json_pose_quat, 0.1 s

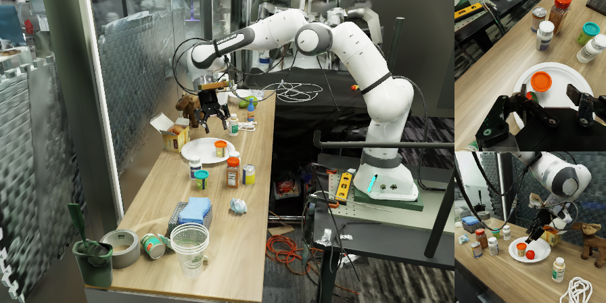R 613 -17 102, -41 45 -79, 72 69 2, 72. Camera 201 1320 769, 23 -85 -48, -96 -27 0
{"arm": {"position": [0.613, -0.017, 0.102], "rotation": [0.293, -0.369, -0.872, -0.136], "gripper": 0.072}}

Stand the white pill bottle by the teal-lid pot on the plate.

{"arm": {"position": [0.584, 0.015, 0.124], "rotation": [0.233, -0.361, -0.897, -0.104], "gripper": 0.067}}
